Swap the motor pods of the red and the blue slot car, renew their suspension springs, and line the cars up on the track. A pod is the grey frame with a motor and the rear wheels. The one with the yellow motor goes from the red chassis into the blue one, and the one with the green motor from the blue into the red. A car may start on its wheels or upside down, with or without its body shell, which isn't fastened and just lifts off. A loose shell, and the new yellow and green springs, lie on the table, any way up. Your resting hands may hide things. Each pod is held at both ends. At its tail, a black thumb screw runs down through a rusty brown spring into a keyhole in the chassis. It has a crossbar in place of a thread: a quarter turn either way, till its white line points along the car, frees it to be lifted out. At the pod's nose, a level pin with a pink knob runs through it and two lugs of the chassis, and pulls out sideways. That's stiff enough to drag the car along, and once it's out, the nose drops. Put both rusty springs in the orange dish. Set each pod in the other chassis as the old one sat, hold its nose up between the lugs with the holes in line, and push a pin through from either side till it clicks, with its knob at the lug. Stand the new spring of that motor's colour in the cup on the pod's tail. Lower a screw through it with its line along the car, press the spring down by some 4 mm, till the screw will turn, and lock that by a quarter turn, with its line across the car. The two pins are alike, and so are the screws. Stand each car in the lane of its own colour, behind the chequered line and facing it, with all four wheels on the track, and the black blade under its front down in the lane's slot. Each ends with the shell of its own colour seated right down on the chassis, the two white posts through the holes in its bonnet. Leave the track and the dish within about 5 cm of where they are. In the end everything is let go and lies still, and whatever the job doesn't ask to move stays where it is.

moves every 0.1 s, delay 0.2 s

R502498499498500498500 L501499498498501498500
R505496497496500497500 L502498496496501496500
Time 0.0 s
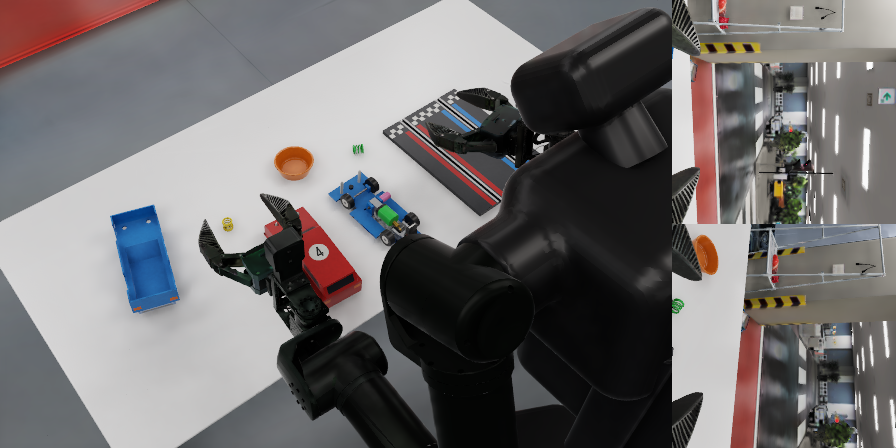C552 R538755521422513561562502578096e642735412 L453744458447493584585500553096e536736332

R511488495492499494500e527492514 L503495490492502494500e481491472
R516486493487499491500e531490523 L504494486488503491500e472487465
R518479492488498489500 L508489486486504490500
R518478492487499489500 L507487484486503489500
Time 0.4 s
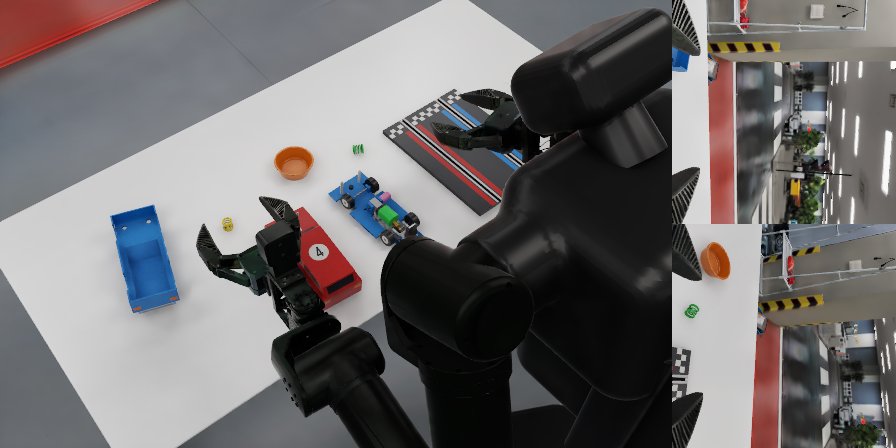C552 R542754518423527558562508578096e646734415 L453745455448506585585497552096e533734326

R518475495488500489500 L505486483487503490500e476495493
R518473497489501490500e475508541 L502485483487503490500e471500504
R518474497488501490500e468505554 L500485484486502491500
R519475499488502490500 L498482485487501492500
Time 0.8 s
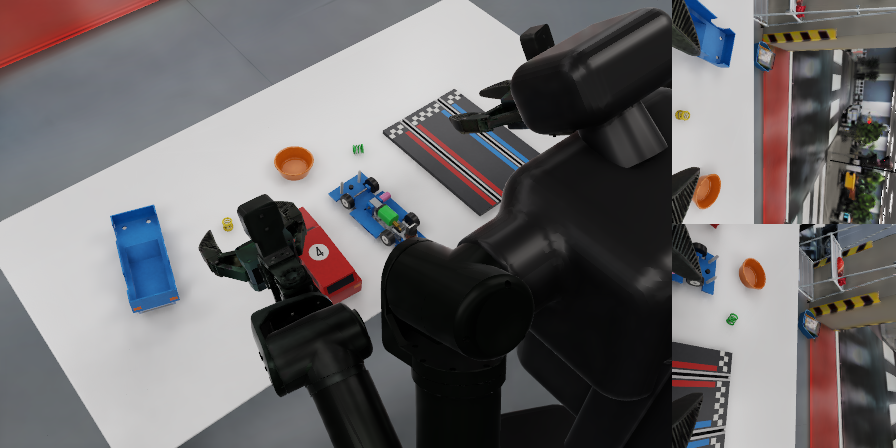C552 R549749512429552548562514577096e647733427 L458744448457534584587491548096e524732322

R522476501488502488500e532461581 L498481486488501491500
R529477495483502484500e559435587 L495480486488500491500e441497544
R537475491479503481500e568412591 L493480486488500491500
R546477490475505476500e566395589 L498490478482501487500e400440463
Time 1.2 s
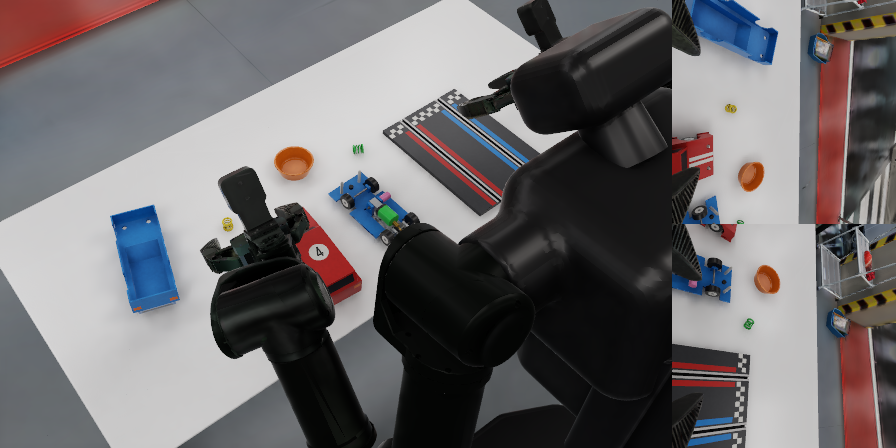C552 R551743510434563541564518575096e645730445 L461740442468557576587487547096e511735336

R552482491474506473500e556387579 L500491472478501484500e397423456
R552487494476507473500e542391563 L498496467476499484500e407416461
R545490499482507477500e527409543 L496501468477498486500e428422471
R527495505493505487500e514445520 L495502475481498490500e451434483
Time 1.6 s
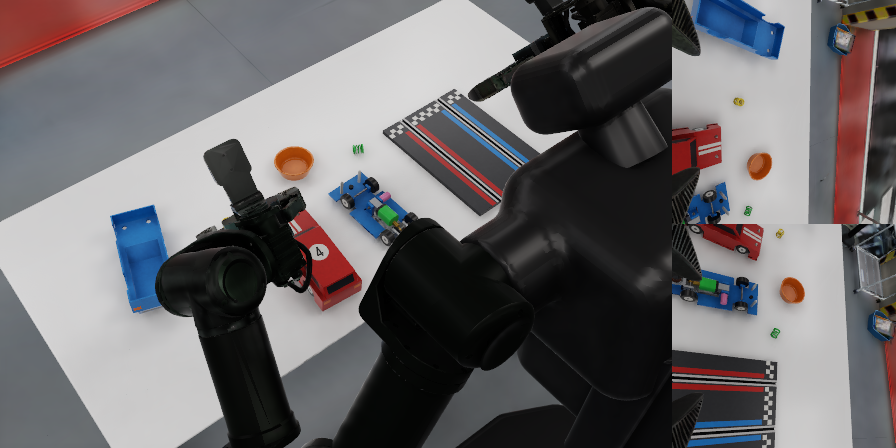C552 R558735504445580524566523571096e660708467 L463734440477568570587482545096e489723332

R509500504499502495500 L497500486488499495500
R502501500 L501499492492500496500
R501499500 L501498494493501496500e483465498
Re504487501 L499498495495501497500e486468496
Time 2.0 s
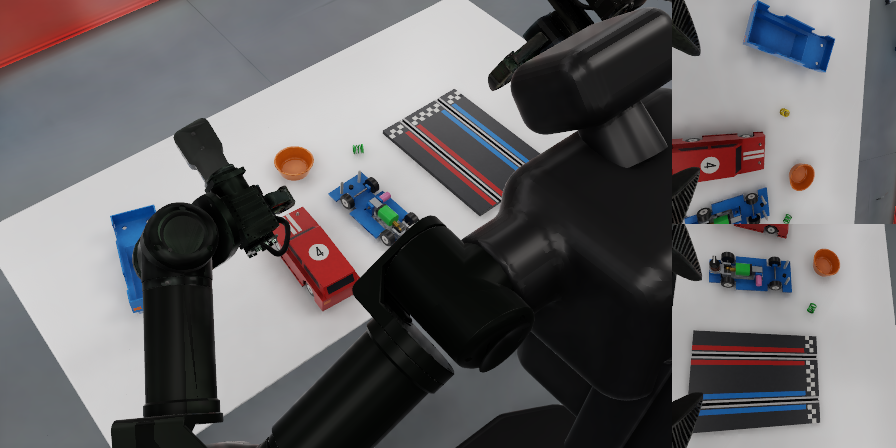C552 R567733505461590517573520565096e666686477 L463734431488584552584481551096e469700325

Re504486502 L498498494495500498500
R502500500 L502499494494500497500
L500498495494500497500
L499498498497500498500e495484500
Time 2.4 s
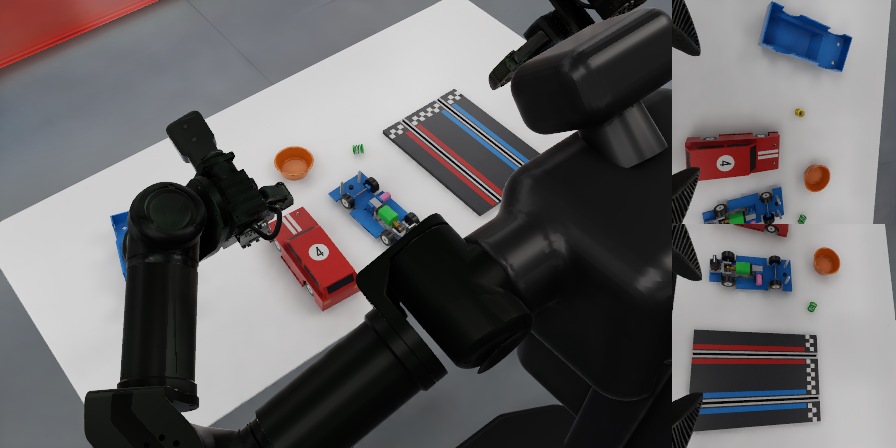C552 R567733505461591517574519565096e667684478 L464733429493589545583480551096e464689324

Le498489497
L498500499
hold
hold
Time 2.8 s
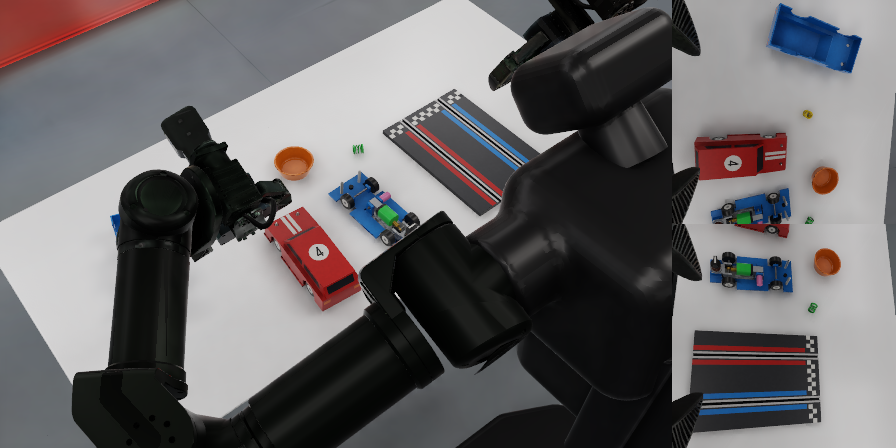C552 R567733505461590517574520565096e667683478 L464732428495591542583480552096e462684325

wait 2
L503506503499500500488
L507512507497500500488
L514520513495500500490
L518524517494500499495e495516530
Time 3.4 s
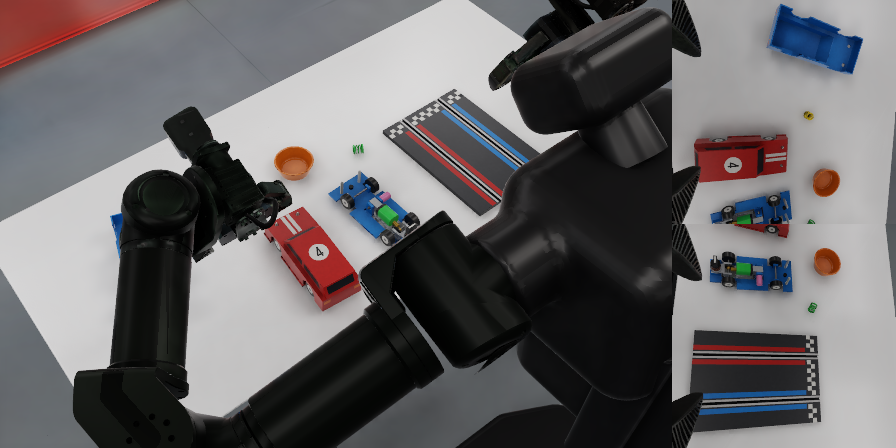C552 R567733505461590517574519565096e667683478 L464734428494591541583482553092e462686327

L520525518494501498500e495511530
L516525517493501500500
L518526518493501499500
L519526519493501498500e500511534
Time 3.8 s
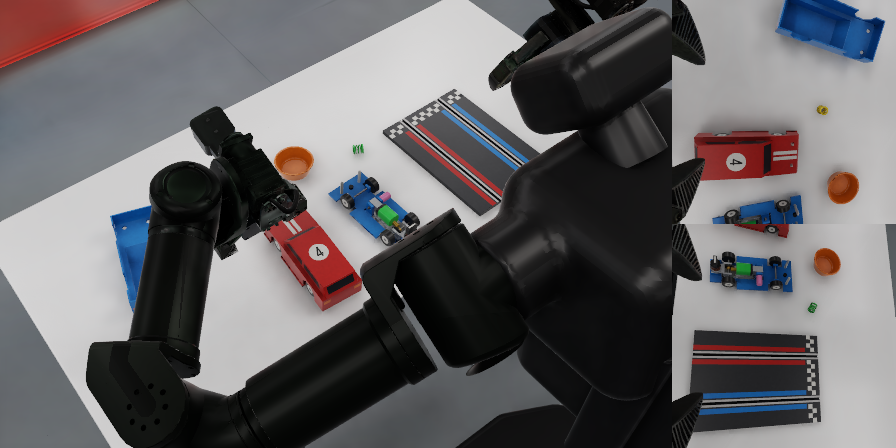C552 R567733505461590517574519565096e667683478 L471744434495595532583486554084e461693337

L511517512495500499500e496498520
L511516511495500500500
L514522515494500500500
L520528518493501499500
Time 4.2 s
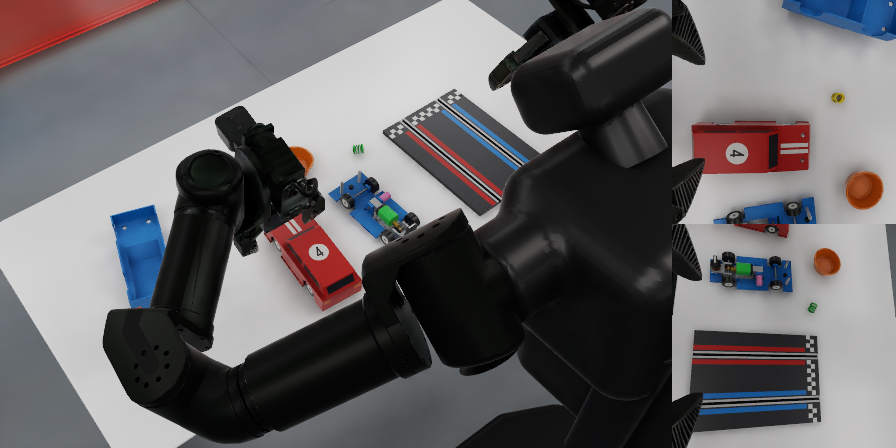C552 R567733505461590517574519565096e667683478 L476753441496597524583490555084e461697349

L511518512495500499500e499496522
L511517511495500499500e497491521
L508518512494500501500
L514520512495501500500
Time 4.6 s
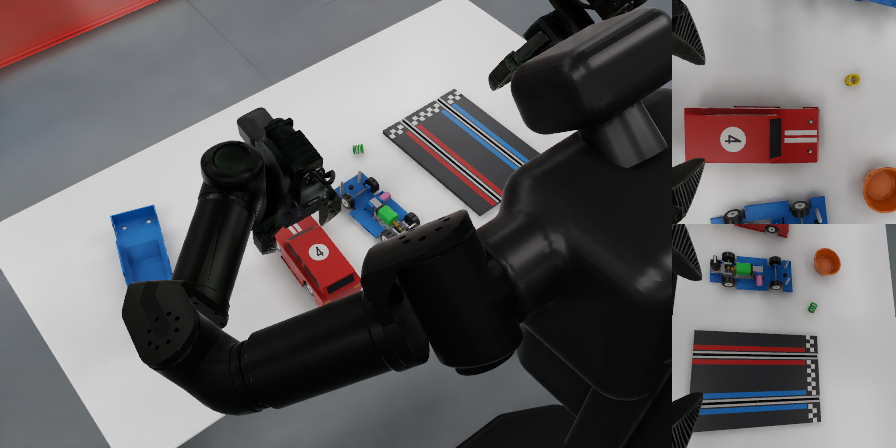C552 R567733505461590517574519565096e667683478 L482762446497599516583493556084e462701360

L510516510496500500500
L507512508496500500500e499490517
L506509507e496485515
L502506505498500501500
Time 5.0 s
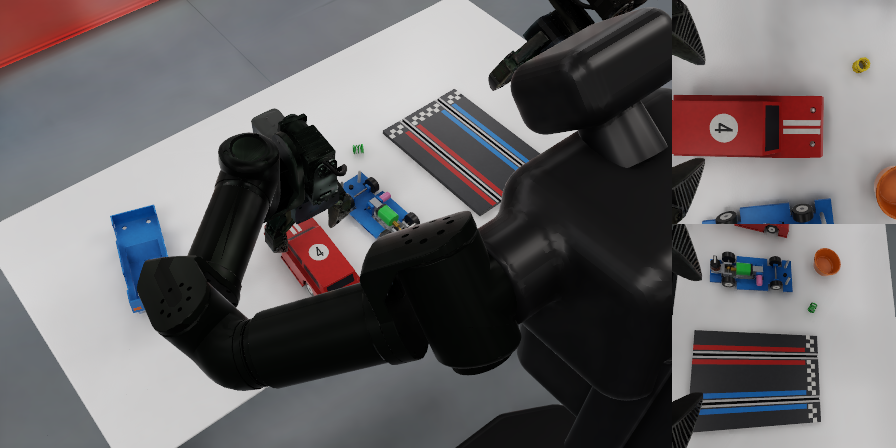C552 R567733505461590517574519565096e667683478 L487769451498600509583497556084e464701369

L504506504
L504506504498500499500
L504506504e497487512
L504505504498500500500e496483512
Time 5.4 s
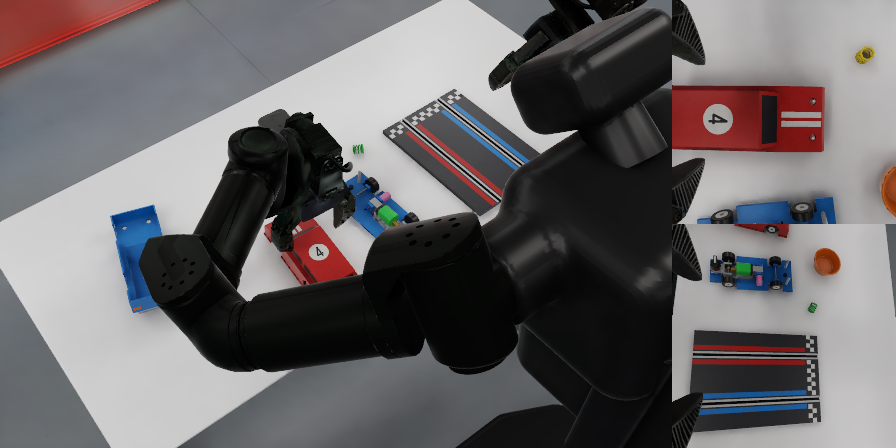C552 R567733505461590517574519565096e667683478 L488772453497600506583499556084e463698373

L500504502
L502503502
L502502501
Le498493504
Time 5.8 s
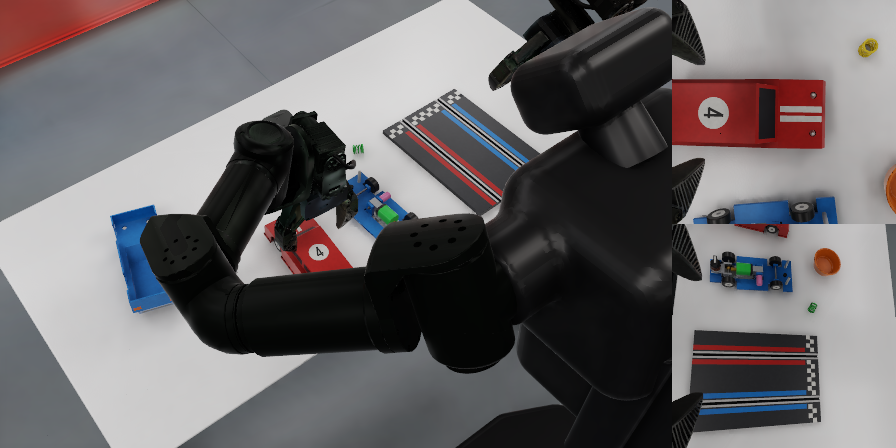C552 R567733505461590517574519565096e667683478 L489774454497600504583500556084e462694377

Le498493504
hold
hold
hold
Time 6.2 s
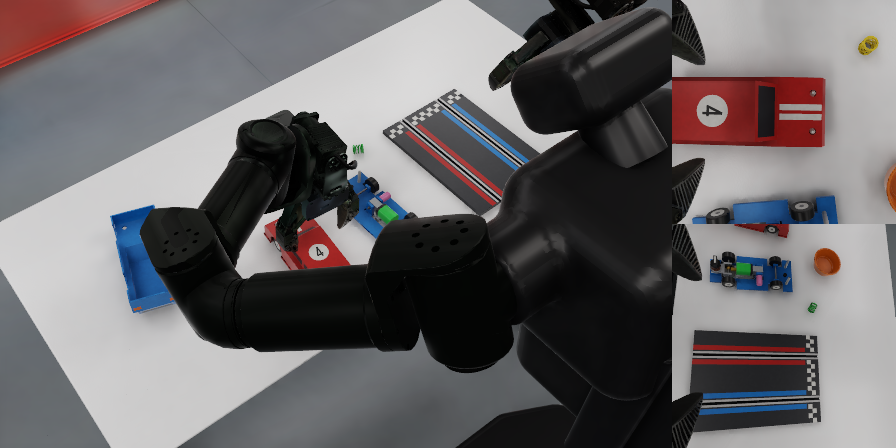C552 R567733505461590517574519565096e667683478 L490774455497600504583500556084e462693378

hold
hold
hold
hold
hold
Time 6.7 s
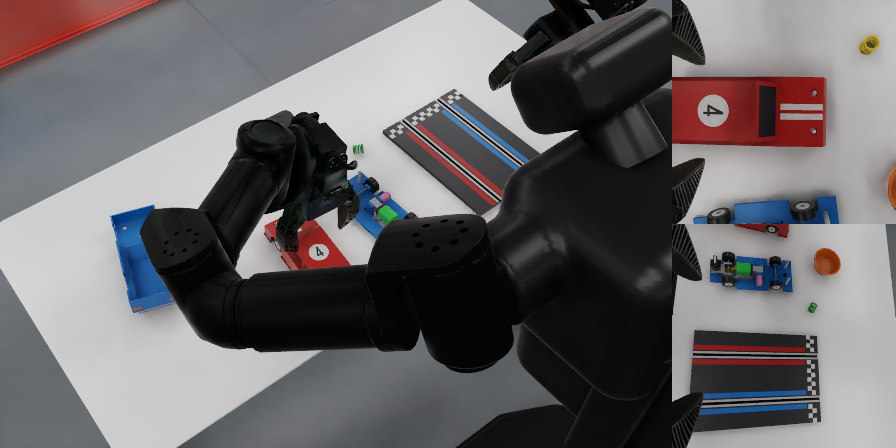C552 R567733505461590517574519565096e667683478 L490774454498600504583500556084e462693378

hold
L500506501
L499513501
L500520500
L502525498498501499500e503501507
L502520498e502498507
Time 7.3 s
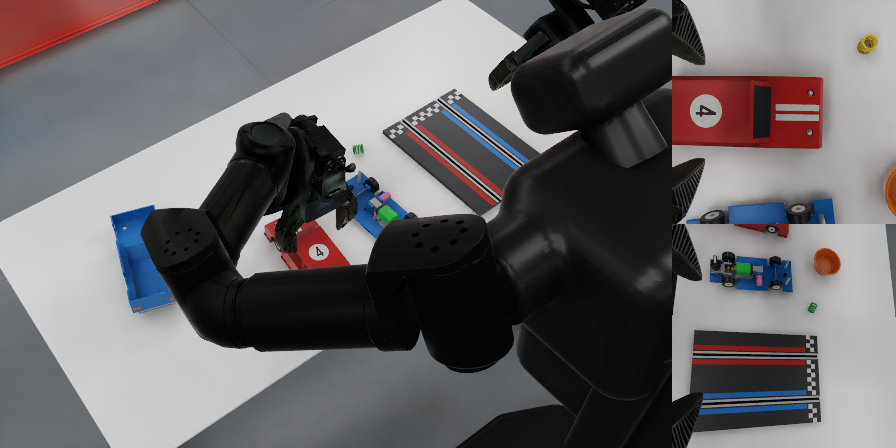C552 R567733505461590517574519565096e667683478 L489777455497600505583499556084e462693378

L498512499
L499505501
hold
L501501500500500501468
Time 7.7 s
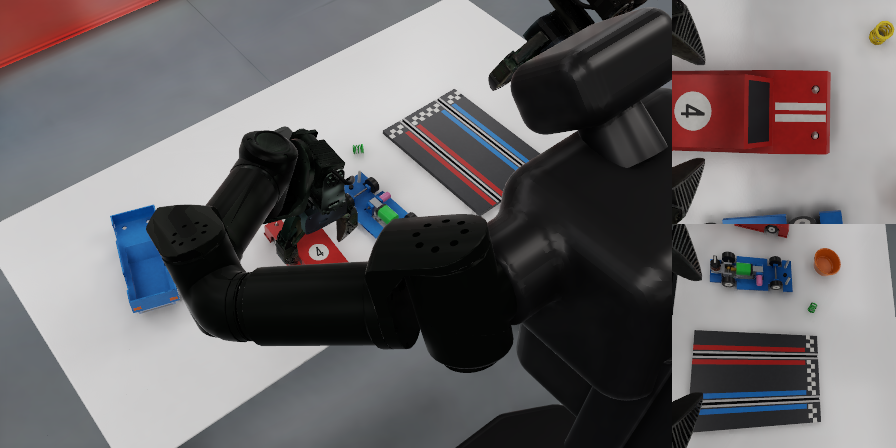C552 R567733505461590517574519565096e667683478 L489784455498600503583499556084e463694380

L501501500500500501468
L502501499500501500473
L501501499500501500488
L500496499500500500489
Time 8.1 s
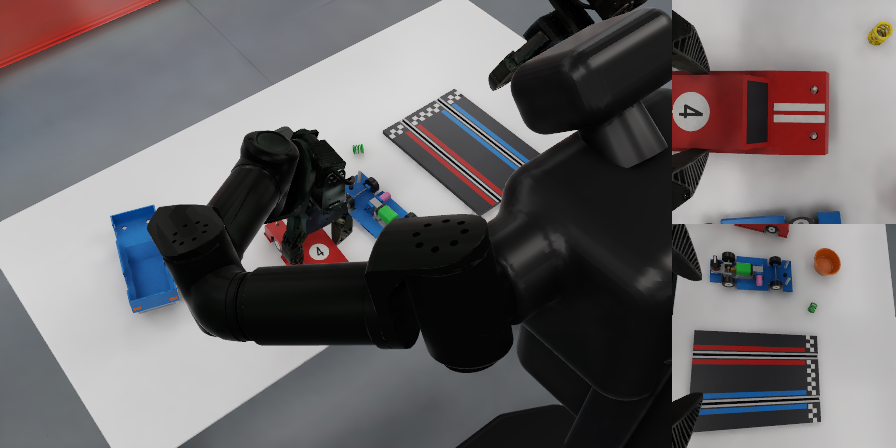C552 R567733505461590517574519565096e667683478 L489784455498600503583500556064e463694380

L500491500500500500489
L500478501500500500489e493485500
L498467503e491479499
L493460502501499501490
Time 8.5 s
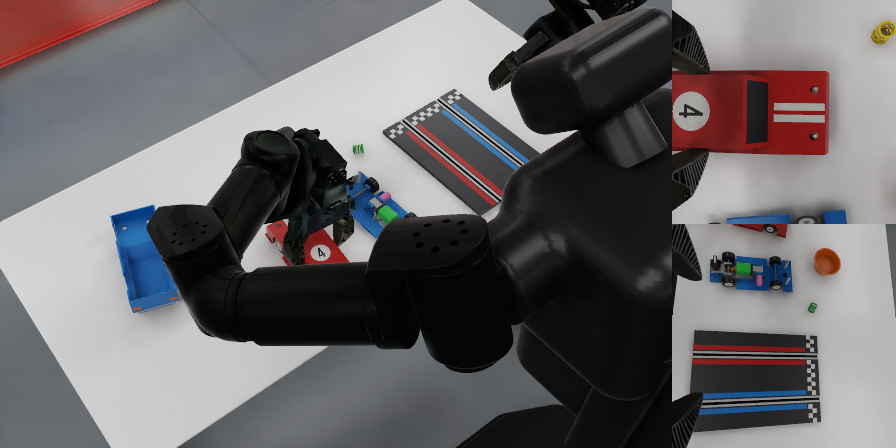C552 R567733505461590517574519565096e667683478 L490782454499600502583500555064e463693380

L493459499
L484468493502496501490
L475478486502495500490e487479476
L474486482500495500490e489480477
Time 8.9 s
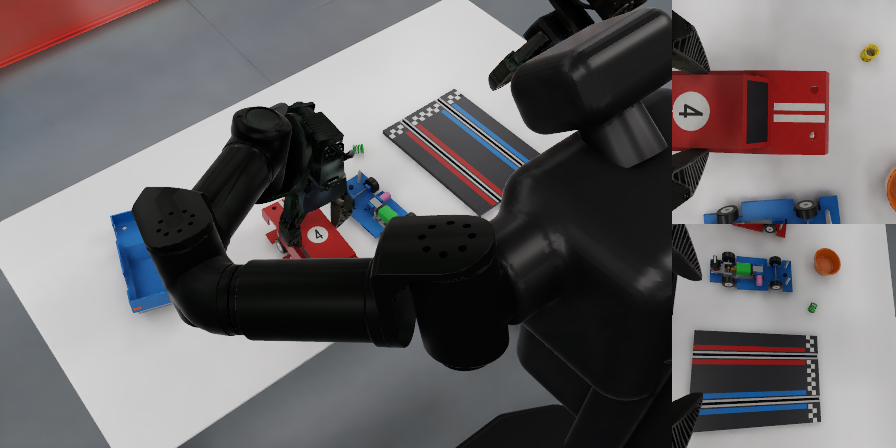C552 R567733505461590517574519565096e667683478 L488768453498600502582500557064e459686377

L473491482500495501490
L473496480500495500490
L471498478500495500490
L481498487501497500490
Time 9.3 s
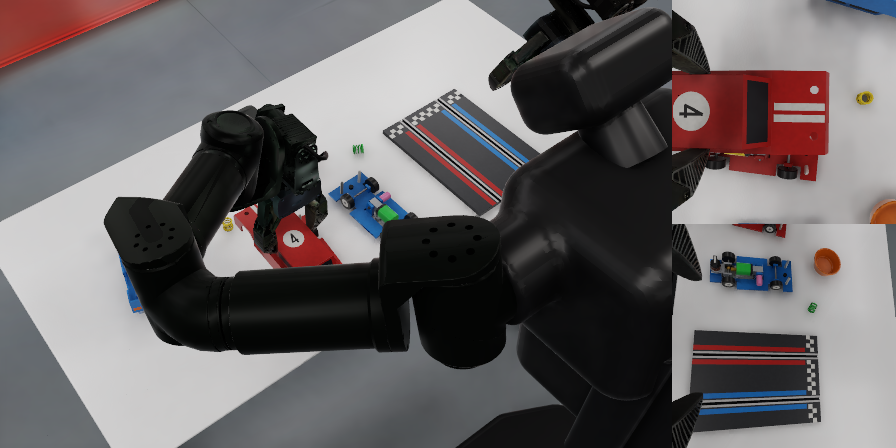C552 R567733505461590517574519565096e667683478 L478764445499600502578500563064e456680368

L481498487501497500490
L476497482500496500490e497489480
L469497479500494501490e497488477
L479497487500496501490
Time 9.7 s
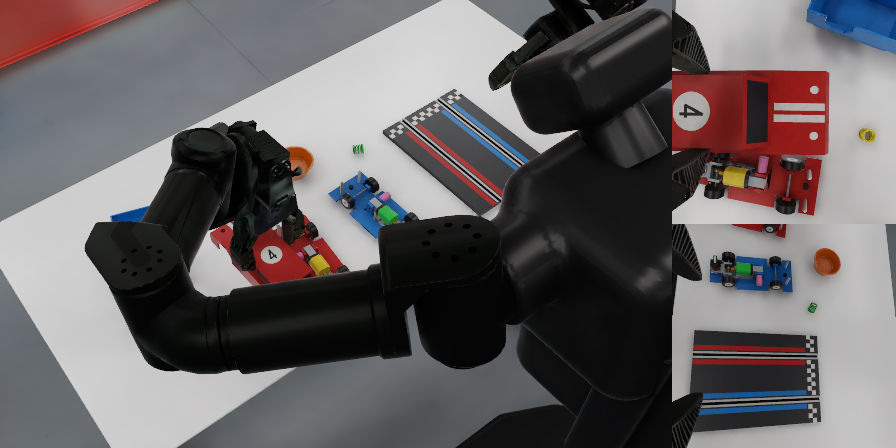C552 R567733505461590517574519565096e667683478 L470764437499600502575499566064e454678360

L480498486500496500490
L475498482501494500490
L468498477500492501490
L480498486500496500490
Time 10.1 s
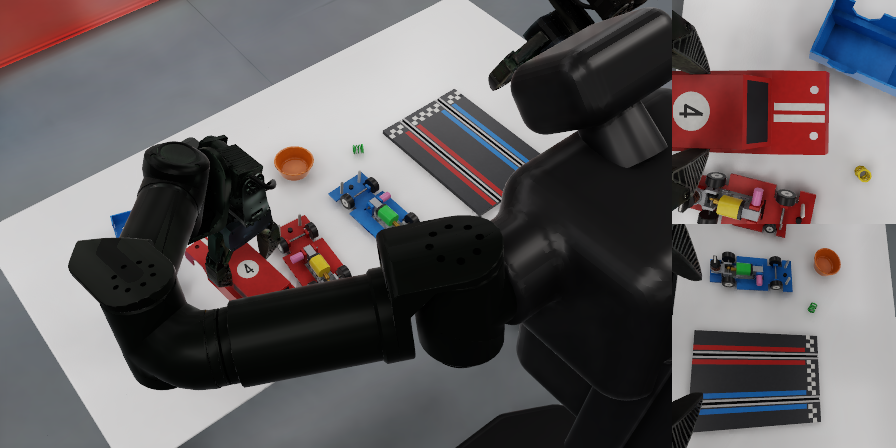C552 R567733505461590517574519565096e667683478 L461764430499600502570499571064e454675353

L480497488500495500490
L474497483500493500490
L469498478500491500490
L480498487501494500490
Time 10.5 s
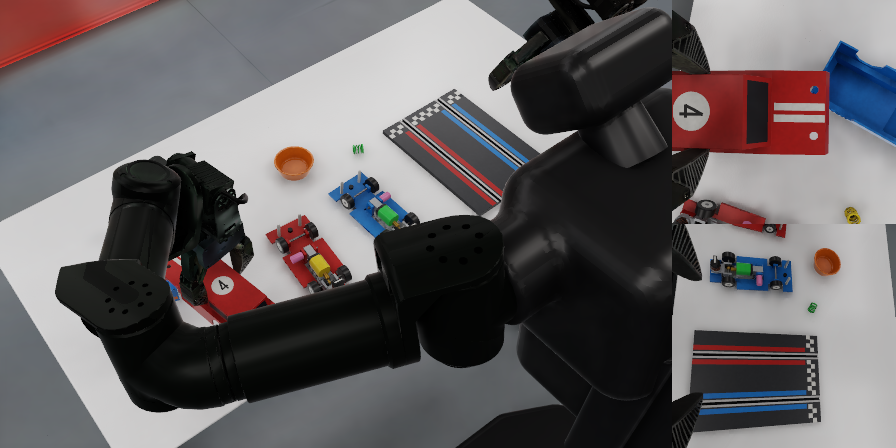C552 R567733505461590517574519565096e667683478 L452764422500600501564500577064e454674346

L480498487501495500490
L475499482500493500490
L468500477500491501490
L481499488500495501490
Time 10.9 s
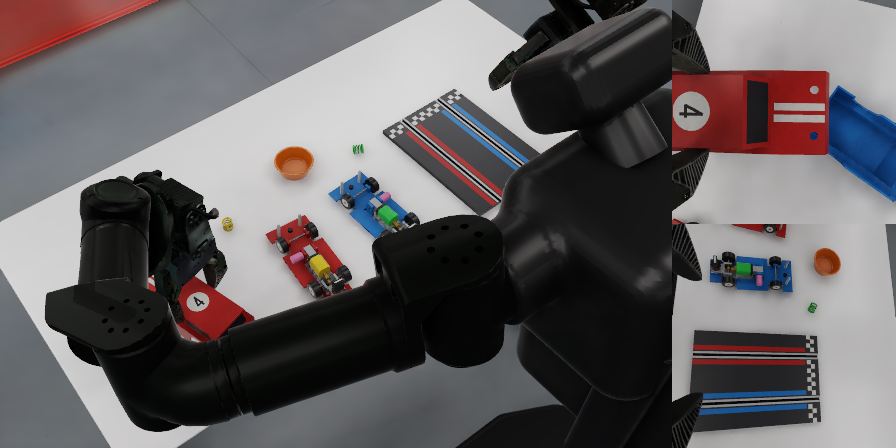C552 R567733505461590517574519565096e667683478 L443764415500600501557499582064e455673341

L483507489500495501490
L480515486500493500490
L479518481499492500490
L484522486499494500490
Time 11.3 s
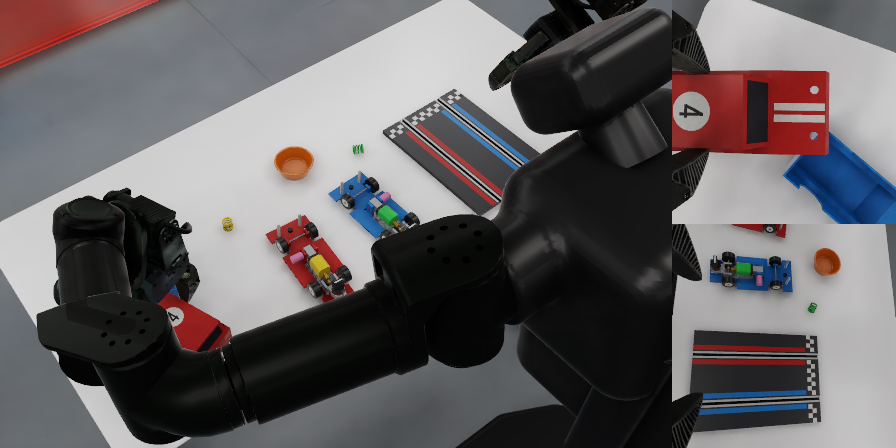C552 R567733505461590517574519565096e667683478 L434766409500600501549499587064e456673338

L488525490500495500490
L491524492499496500490
L493518493499497500490
L496514497
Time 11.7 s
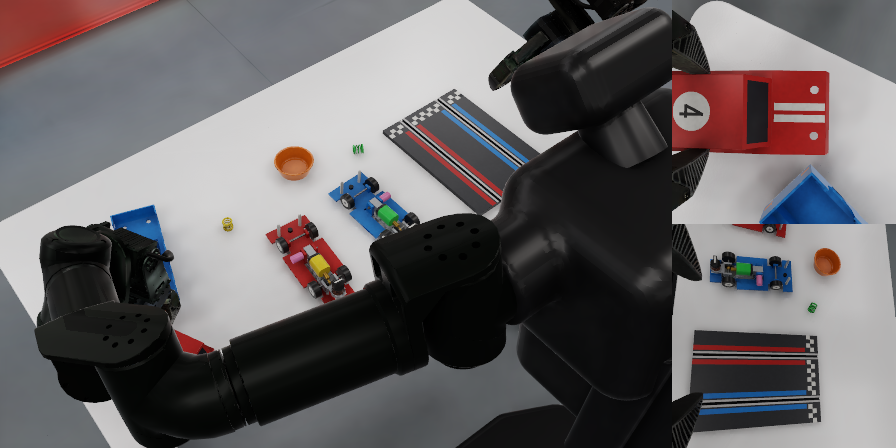C552 R567733505461590517574519565096e667683478 L428775403500600501542500591064e456675338

L498512498
L499511500
L499509500
L499507499
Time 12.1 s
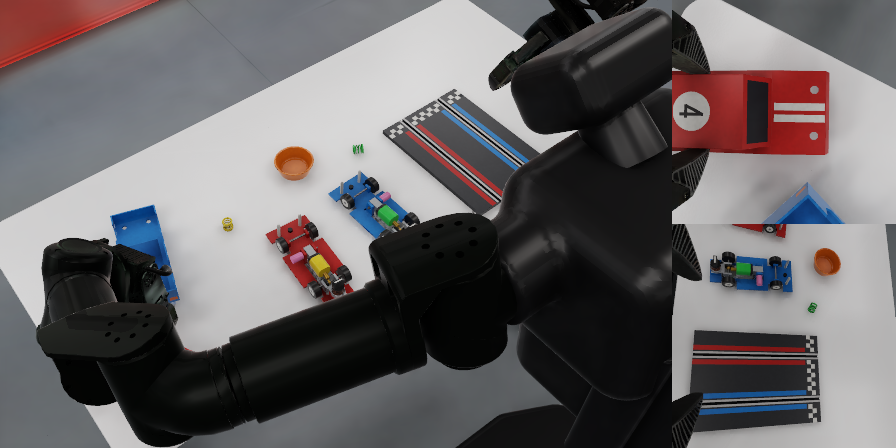C552 R567733505461590517574519565096e667683478 L427781402500600500540500591064e456677339

L499505500
L499506500
L499507500
L499506500
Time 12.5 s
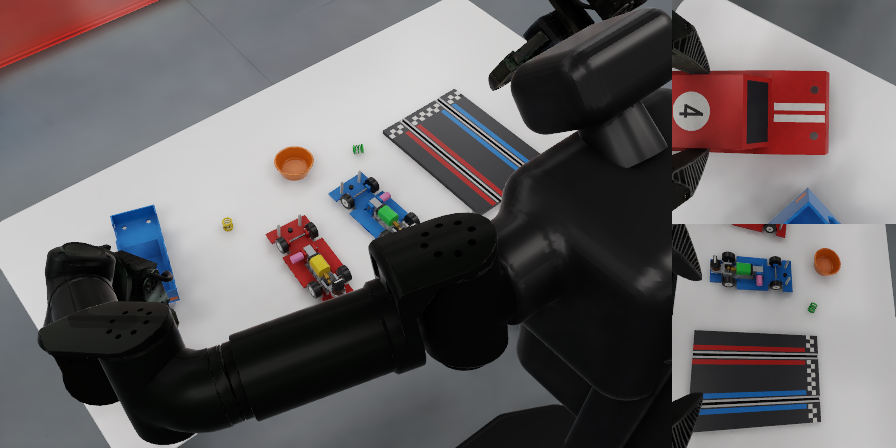C552 R567733505461590517574519565096e667683478 L427784402500600500540500592064e456678340

L499502501
hold
hold
hold
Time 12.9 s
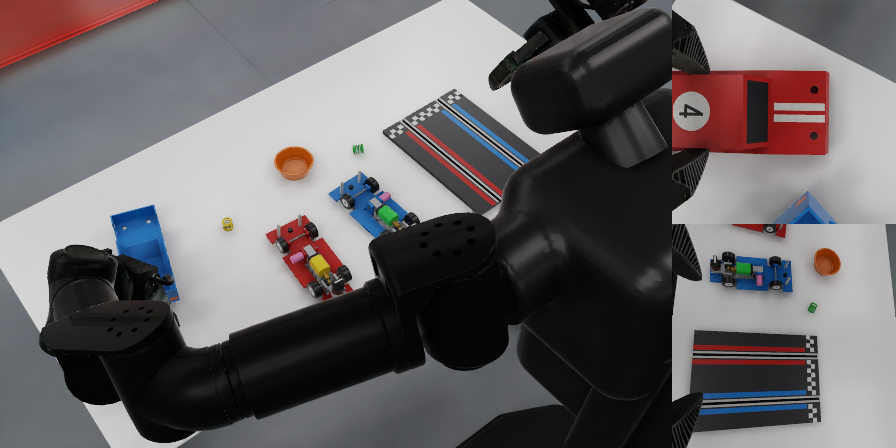C552 R567733505461590517574519565096e667683478 L427786402500600500540500592064e456678341

L499500500500499500521
L499499500500499500521
L500492500500500500517
L500484500500500500508
L503469505501501500500
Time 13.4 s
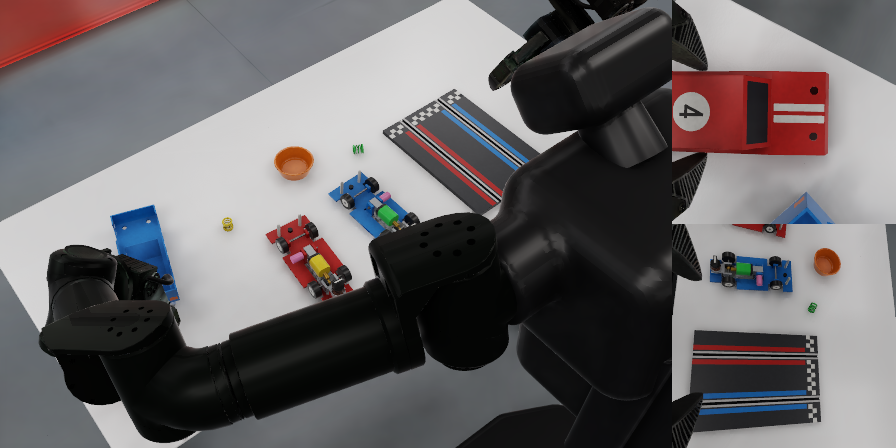C552 R567733505461590517574519565096e667683478 L427786402500600500540500592079e456678341

L507458510501502500500
L516470519502504500460
L523486524502505501460
L528494523501505500462
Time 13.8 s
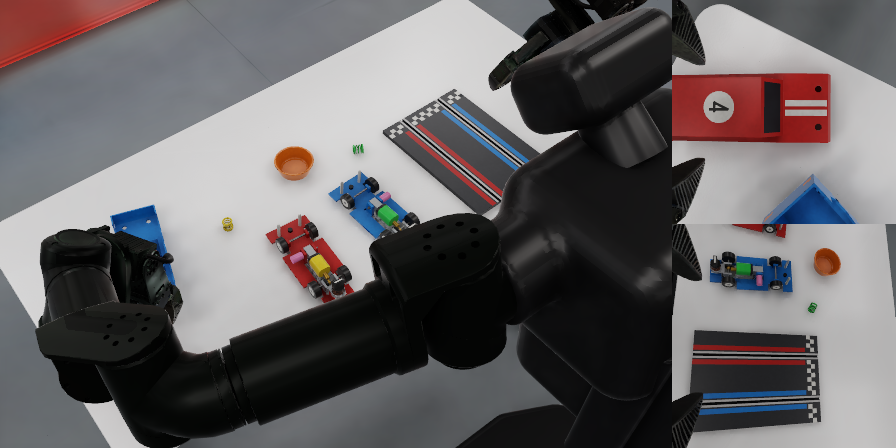C552 R567733505461590517574519565096e667683478 L430775404500600499542501591081e456675338

L530496524501505500478
L529498524501505500492
L530499524500505500500
L519500514500503500500
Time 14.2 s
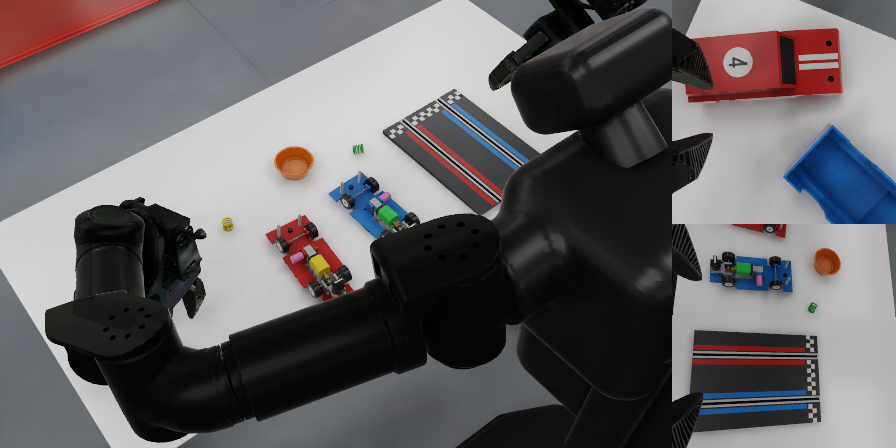C552 R567733505461590517574519565096e667683478 L440772413499600501548500588042e455675340

L520500515501504499500e500508507
L524500519500504500500e500510511
L531500524501506500500
L520499515501504500500
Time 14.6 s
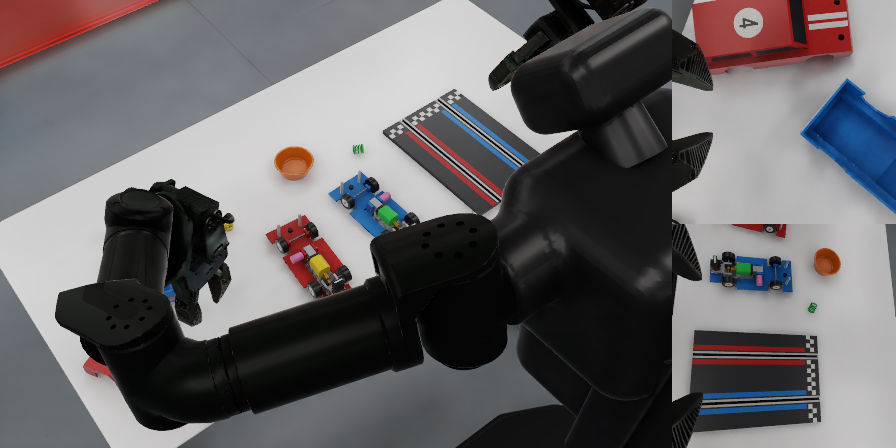C552 R567733505461590517574519565096e667683478 L449772421499600501552500585041e455677344

L518499514500504500500
L524500519500506500500
L531500524501508500500
L519500514500505500500
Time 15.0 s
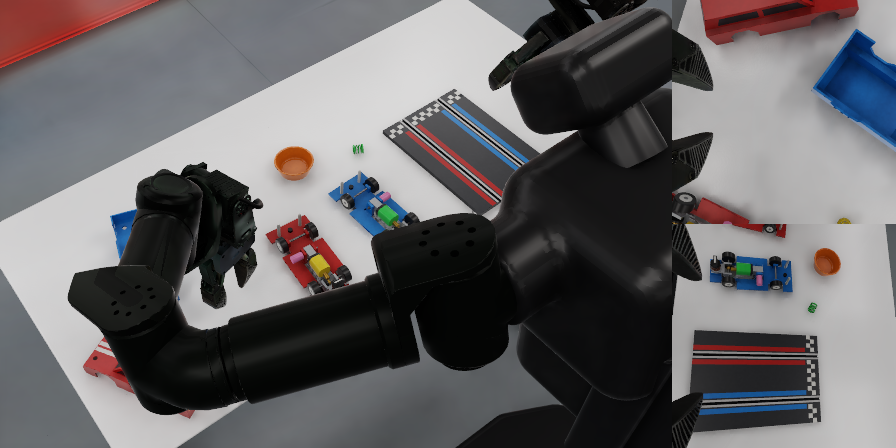C552 R567733505461590517574519565096e667683478 L458772428499600501558500581041e455680350

L519500513500505500500
L523500517500507500500
L530500522500509500500
L518500514500506501500
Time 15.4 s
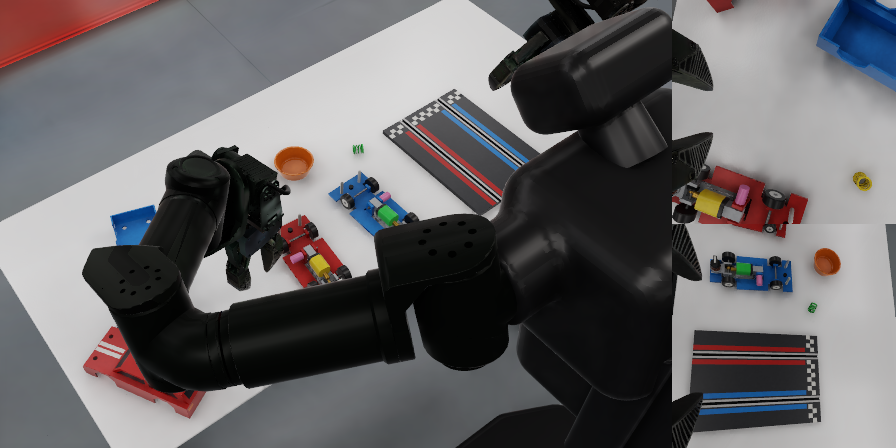C552 R567733505461590517574519565096e667683478 L467772436499600502565499576041e455682357

L517500515500506501500
L522499519500507501500
L527499522501509500500
L516499514501506500500
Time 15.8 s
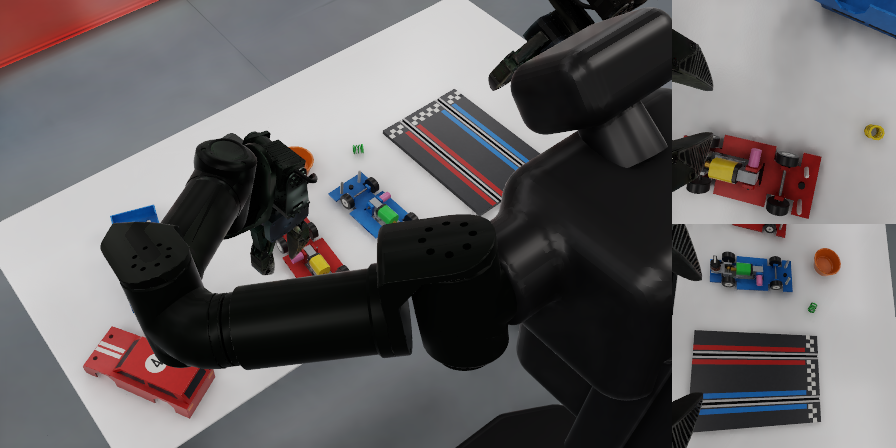C552 R567733505461590517574519565096e667683478 L477772443499600502573500569041e456683365

L511504511500505501500e503495517
L511509511500505501500e504496518
L510509509500504501500
L507507506500503501500
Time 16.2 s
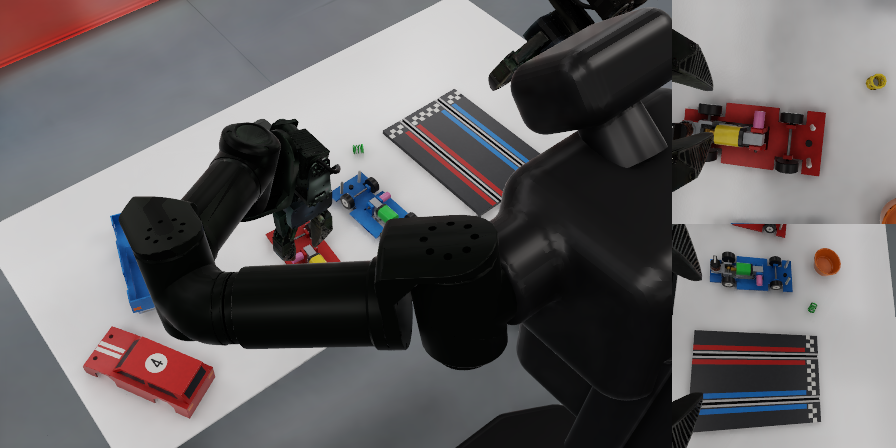C552 R567733505461590517574519565096e667683478 L485773450499600503579499562041e458684374

L507506506500503500500
L506506504
L504505503500502500500
L504504502
